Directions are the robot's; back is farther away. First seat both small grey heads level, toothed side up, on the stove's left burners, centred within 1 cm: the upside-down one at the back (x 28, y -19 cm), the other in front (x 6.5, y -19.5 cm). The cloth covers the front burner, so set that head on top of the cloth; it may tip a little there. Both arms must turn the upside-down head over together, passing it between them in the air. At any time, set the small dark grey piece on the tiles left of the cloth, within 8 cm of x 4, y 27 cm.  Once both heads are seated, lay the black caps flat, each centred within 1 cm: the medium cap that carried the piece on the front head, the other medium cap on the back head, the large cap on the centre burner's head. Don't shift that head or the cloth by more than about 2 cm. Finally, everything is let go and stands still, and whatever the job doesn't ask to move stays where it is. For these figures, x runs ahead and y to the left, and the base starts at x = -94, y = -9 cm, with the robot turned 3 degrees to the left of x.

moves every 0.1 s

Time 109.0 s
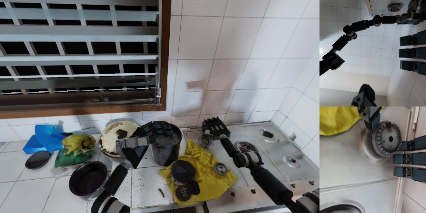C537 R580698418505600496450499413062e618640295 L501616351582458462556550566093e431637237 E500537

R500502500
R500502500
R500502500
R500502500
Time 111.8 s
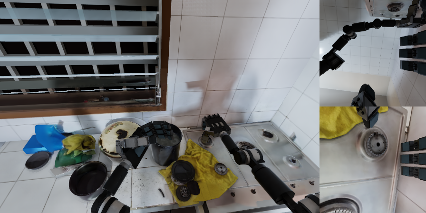C537 R579691419505600497451500413089e619640293 L501616351582458462556550566093e431637237 E500537

hold
hold
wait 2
L503501500501501502500e499501502
L511505498505501507500e499502505
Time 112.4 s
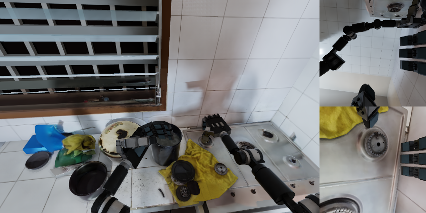C537 R580691419505600497451500413089e619640293 L502617350584461461555551567093e431637238 E500537

L521512494512502515500e500502509
L530518491516504521500e501503514
L538527489522505528500e501504518
L540534488526507531500e502504522
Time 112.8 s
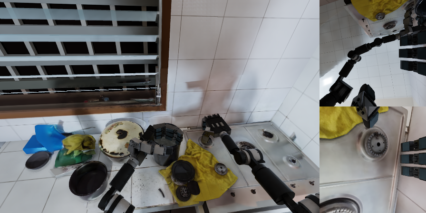C537 R580691419505600497451500413089e619640293 L517627346587504450542547577093e432638244 E500537

L540542487530508534500e502503525
L537551487533510536500e502503527
L532555488535512535500e502502529
L525559490537514535500e502500530
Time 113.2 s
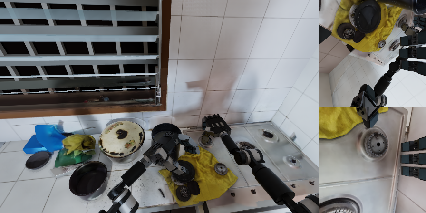C537 R580691419505600497451500413089e619640293 L532650340558571459535523591093e433639256 E500537

L517559492536516533500e502499530
L510558495536517531500e501498530
L505554497534519527500e501497529
L500548497531520523500e501496527
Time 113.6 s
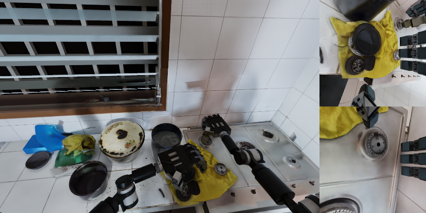C537 R580691419505600497451500413089e619640293 L536675338513599499556494583093e433638268 E500537

L496541498528519520500e500496523
L495533499523517516500e500496520
L494526499518515512500e500496517
L495518499513511508500e500497512
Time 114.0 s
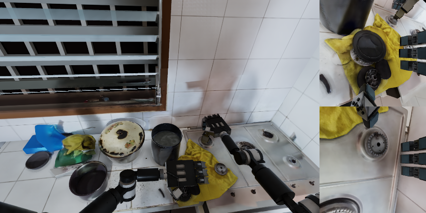C537 R580691419505600497451500413089e619640293 L534689337494595531576484563093e433636276 E500537

L497510500507506504500e500498507
L499504500502502502500e500499503
hold
hold
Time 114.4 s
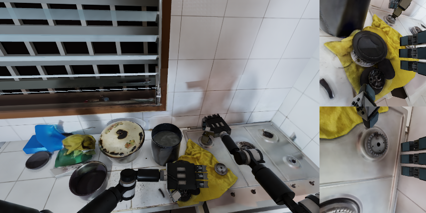C537 R580691419505600497451500413089e619640293 L533690338493593535578483560093e433636278 E500537

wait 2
L499503501500501500475
L498506503500502500475
L498507503500503500500
L499506502
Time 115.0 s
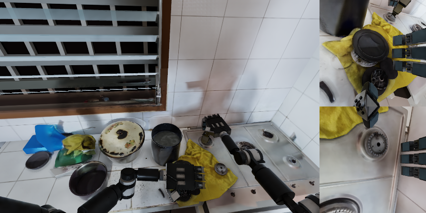C537 R580691419505600497451500413089e619640293 L533693338494593536580484557067e433635281 E500537

L499505501
L500505501500501500500
L500505501
L500504500
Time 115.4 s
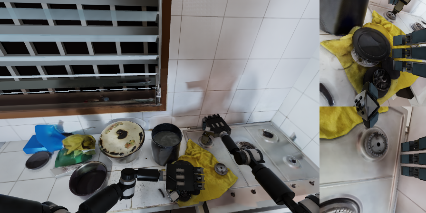C537 R580691419505600497451500413089e619640293 L532695339494593536581484556067e434634283 E500537

L500504500499501500500e496499508
L500504500e496499509
L499503501
hold
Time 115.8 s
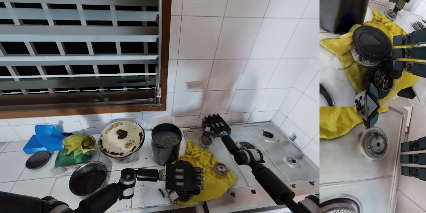C537 R580691419505600497451500413089e619640293 L532697339494594535581484556067e433634285 E500537

L500501500
L500502500
L500502500
L501502500
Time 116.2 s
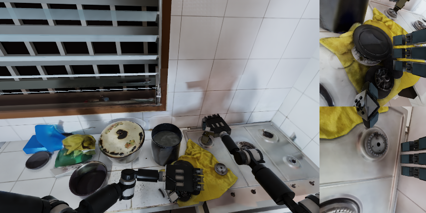C537 R580691419505600497451500413089e619640293 L532698339494593535582484556067e433633286 E500537

L501502500
L500502500
L500502500
L500503500
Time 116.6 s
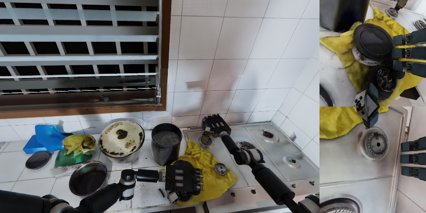C537 R580691419505600497451500413089e619640293 L532699339494593535582484556067e433633287 E500537

L500503500
hold
L500502500
L500502500
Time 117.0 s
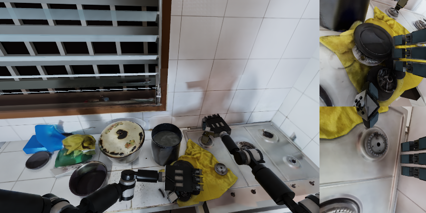C537 R580691419505600497451500413089e619640293 L532700339494593535581484556067e433633287 E500537

hold
hold
hold
hold
L500501499500501500471
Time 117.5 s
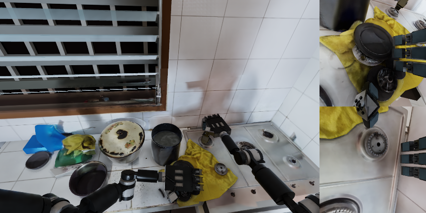C537 R580691419505600497451500413089e619640293 L532700339494594535582484556053e433632287 E500537

L500500500500501500470
hold
hold
hold
